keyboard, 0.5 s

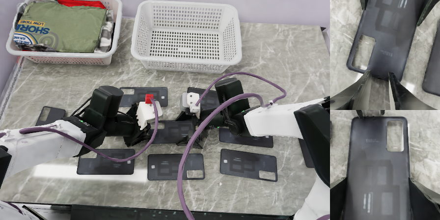R 47 683 281, -92 39 -3, -3 2 100, 76. L -44 667 270, 77 59 24, 31 -1 -95, 24. Camera 702, 0 89 46, 100 0 0

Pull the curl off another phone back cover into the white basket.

R> x13 L> f2
